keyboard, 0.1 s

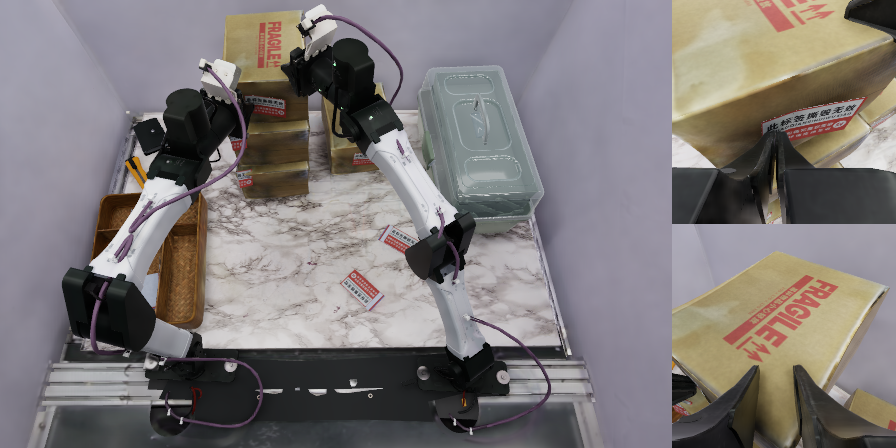R -86 589 664, -66 0 75, 75 -2 66, 26. L -180 651 612, 39 13 91, 92 -1 -39, 0. Camera 982, 1 89 46, 100 -1 0

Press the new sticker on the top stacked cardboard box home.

L> s6
